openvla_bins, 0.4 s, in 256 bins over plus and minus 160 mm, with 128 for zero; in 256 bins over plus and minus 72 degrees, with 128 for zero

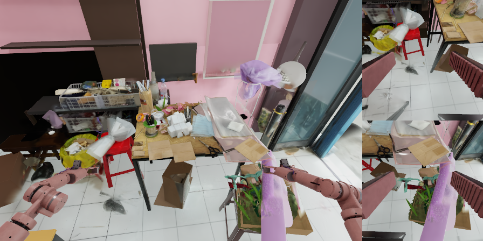R 449 228 859, -2 5 100, 100 -3 2, 81. L -453 233 856, -1 4 100, 100 -2 1, 81. Base. Camera 899, 0 -78 -63

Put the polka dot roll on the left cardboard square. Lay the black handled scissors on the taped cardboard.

128 128 128 128 128 128 255 128 128 128 128 128 128 255 144 131 127
